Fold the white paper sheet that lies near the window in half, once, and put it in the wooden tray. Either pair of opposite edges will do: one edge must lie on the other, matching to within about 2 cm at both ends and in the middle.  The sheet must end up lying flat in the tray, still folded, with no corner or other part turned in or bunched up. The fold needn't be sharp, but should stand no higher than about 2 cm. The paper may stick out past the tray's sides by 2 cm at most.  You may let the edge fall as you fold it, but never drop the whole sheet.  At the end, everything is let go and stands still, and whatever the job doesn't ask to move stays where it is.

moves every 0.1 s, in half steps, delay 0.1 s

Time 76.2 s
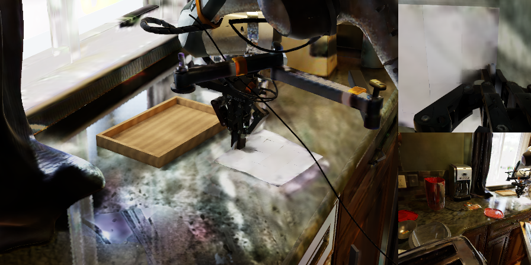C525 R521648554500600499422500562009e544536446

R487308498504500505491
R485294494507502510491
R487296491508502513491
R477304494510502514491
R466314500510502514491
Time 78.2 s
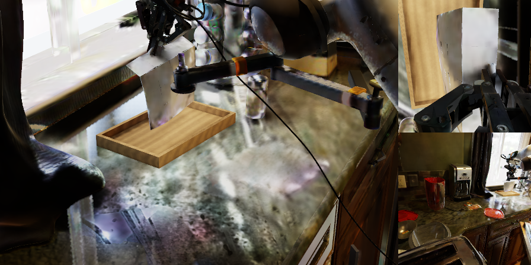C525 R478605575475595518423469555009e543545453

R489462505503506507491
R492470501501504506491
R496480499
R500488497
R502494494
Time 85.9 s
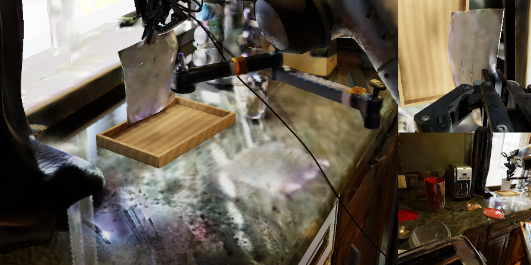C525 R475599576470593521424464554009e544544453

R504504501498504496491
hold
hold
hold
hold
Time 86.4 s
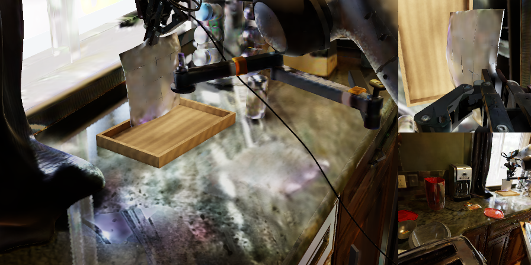C525 R476600576473594520424466556009e544545453

hold
hold
hold
hold
hold
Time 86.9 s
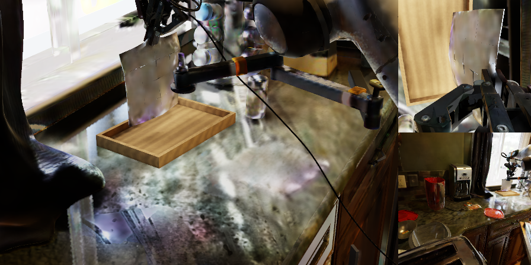C525 R476600576473594520424466556009e544545454

hold
hold
hold
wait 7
R502514497
R506530495
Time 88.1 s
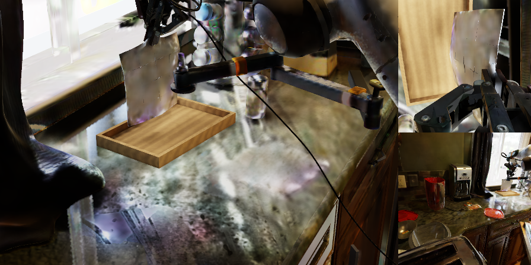C525 R476600576473594520424466556009e544545454

R509544491
R510550490
R508554489
R508556486
R506568485
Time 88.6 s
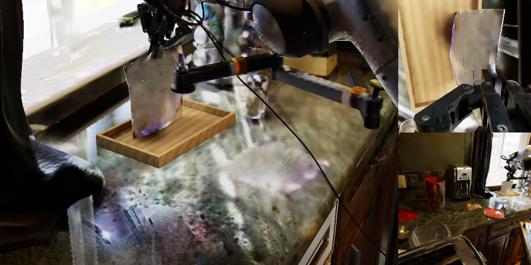C525 R478608576475595519425468557009e543545453

R504578483504498505491
R499594487503498507491
R494604491503498507491
R488608499502496504491
R487610505505496503491
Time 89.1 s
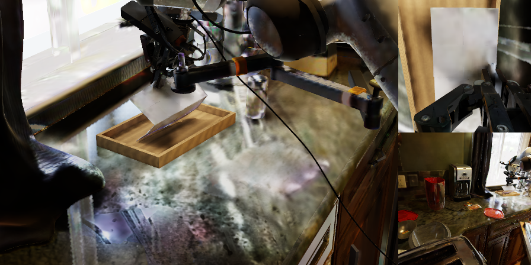C525 R479625574474595519425468558009e541546453

R486594510505498503491
R489580512505498503491
R494556513505498503491
R494538513505498506491
R494518513505496506491
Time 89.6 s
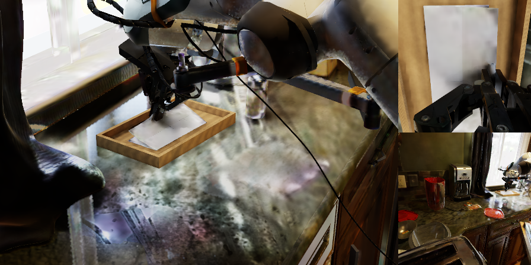C525 R477642574475595518425469558009e539553455

R494506513505496506491
R495498511505496506491
R495496511505498506491
R493498510507498505491
R495500507
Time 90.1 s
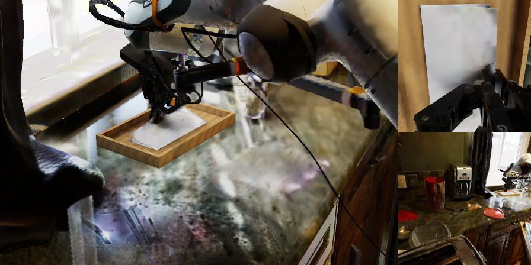C525 R477644575474595519425467557009e539554455

hold
hold
R503504500
R504502498
hold
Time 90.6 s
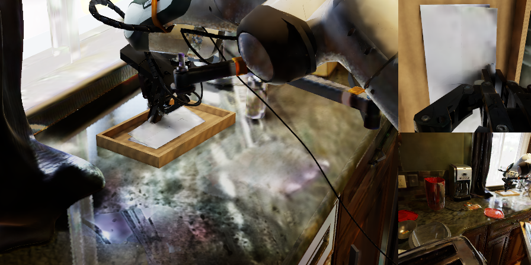C525 R476644576473594521425465556009e539554456

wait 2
R500498497
R500496497
R500496497
R500496497497500500516
R500496497497500500516
R500496497497500500516
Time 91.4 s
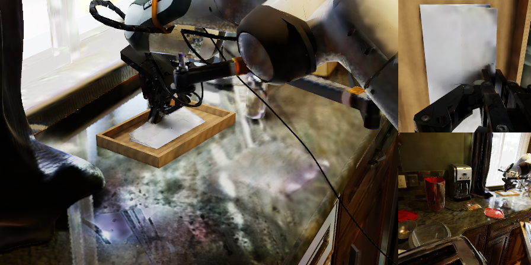C525 R477644576473594521425466556013e539554456

R500496497498500499507
R500496497
hold
hold
hold
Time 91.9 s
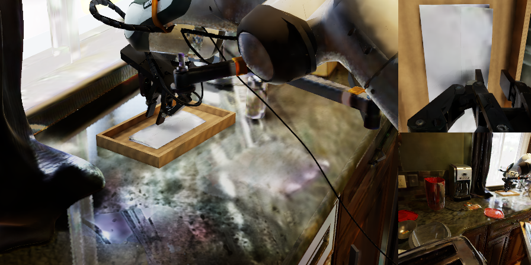C525 R477644576473594521425465556024e539554456

hold
hold
hold
R506484499
R511466495
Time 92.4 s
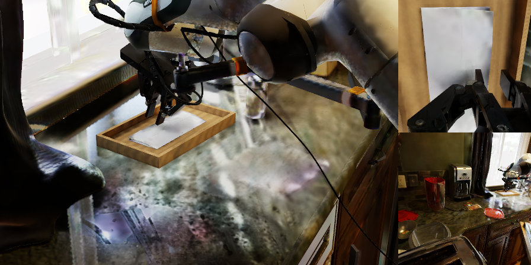C525 R476643575472594520425466556024e539553455

R521428488500500500509
R531398480500500500509
R541374470500500497524
R548362460500500497516
R547374458498500496531
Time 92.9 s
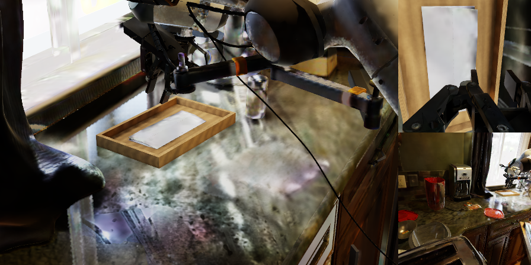C525 R479628575471593521425464556040e541546453

R545392458498502496521
R537426465498502496533
R530454472500504497528
R519482479501504496519
R515500486499504494510
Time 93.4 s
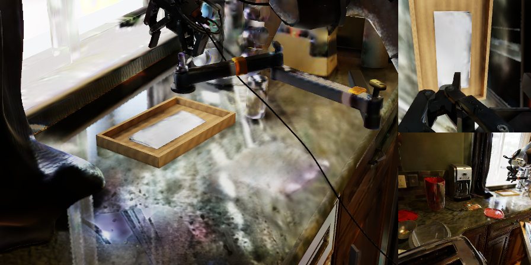C525 R484608570470593520425464555077e546535446

R511508491499504494500
R510510493
R511508495
R510506497
R507504497
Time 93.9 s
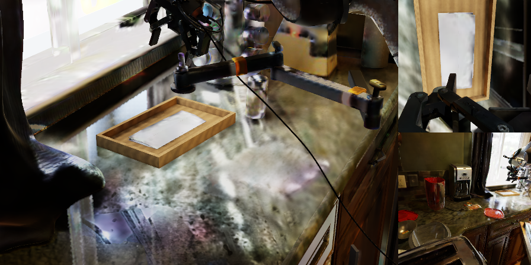C525 R485608569472594519424466556083e547533445

hold
hold
hold
R500498503
R499498504
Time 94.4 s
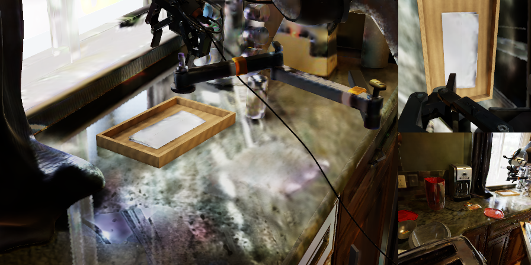C525 R486608568473594519425467557083e546533445

R498500503
hold
hold
hold
hold
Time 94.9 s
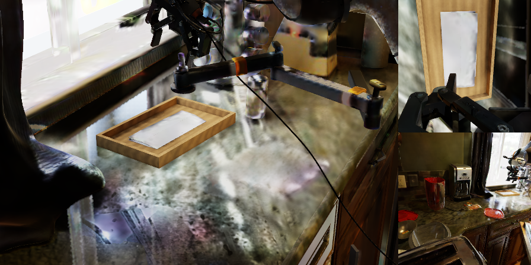C525 R486608569473594520425466557083e546533445

hold
hold
hold
hold
hold
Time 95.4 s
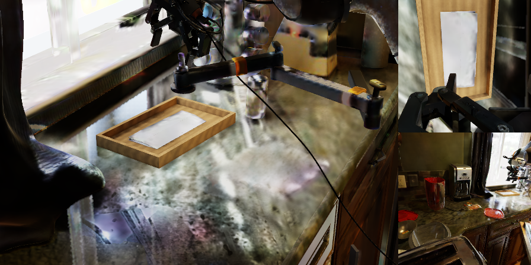C525 R486608569473594520425466557083e546533445

hold
hold
hold
hold
hold
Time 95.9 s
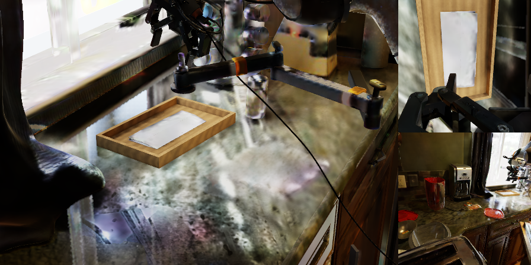C525 R486608569473594520425466557083e546533445

done
